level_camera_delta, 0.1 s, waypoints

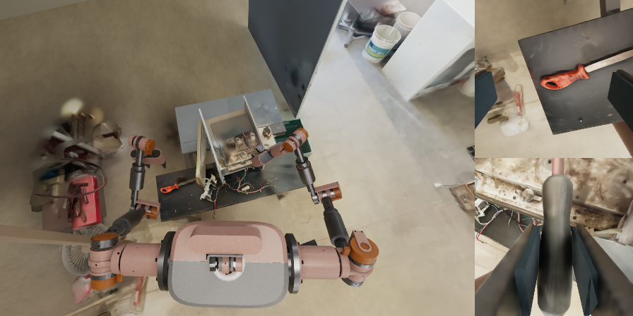R 87 1057 434, -34 92 19, 78 16 61, 20. L -448 1154 439, 0 100 -1, 100 0 -1, 78. Camera 1353, -1 92 39, 100 1 0

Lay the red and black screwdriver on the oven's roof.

R430500550497517501488 L500500500500500500500
